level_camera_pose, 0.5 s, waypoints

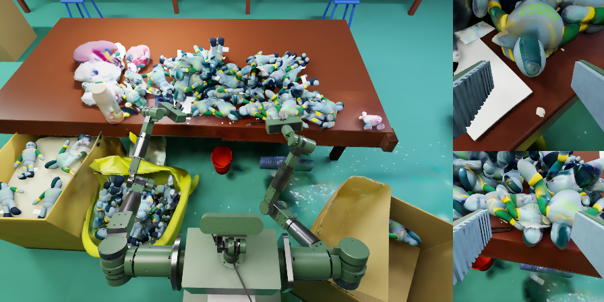R 239 913 831, -2 48 88, 100 -7 6, 70. L -254 1034 989, 51 63 59, 75 1 -66, 67. Camera 1384, -2 82 57, 100 2 0
R560728458498548588600493506070 L436758497551563559575501434067

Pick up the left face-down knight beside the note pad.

R560728458499548588600493506071 L445769508551563559575501434068
